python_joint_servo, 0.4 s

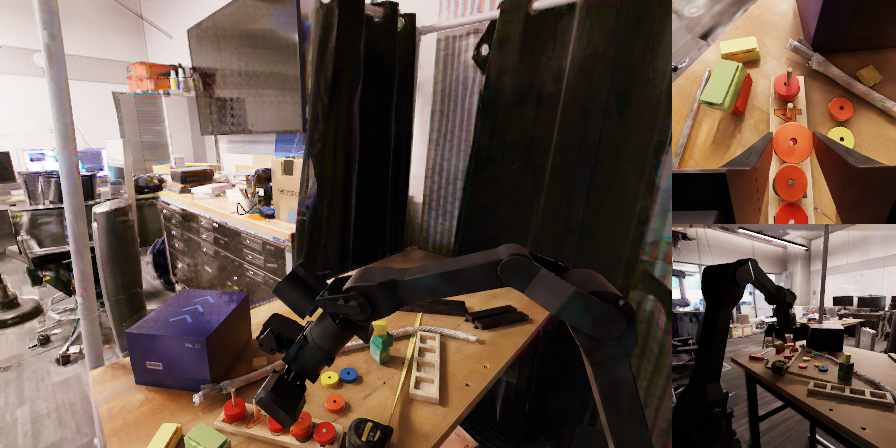R joints 14 111 90 -33 -3 -3, 490 130 80, 56 19 -80, 31 -95 0, 33. Camera 158 447 480, 54 -80 -25, -83 -56 -1
arm.servo_j([0.243, 1.940, 1.578, -0.574, -0.049, -0.058])
arm.gripper.move(0.033)

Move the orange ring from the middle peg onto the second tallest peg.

arm.servo_j([0.243, 1.967, 1.622, -0.590, -0.050, -0.062])
arm.gripper.move(0.031)
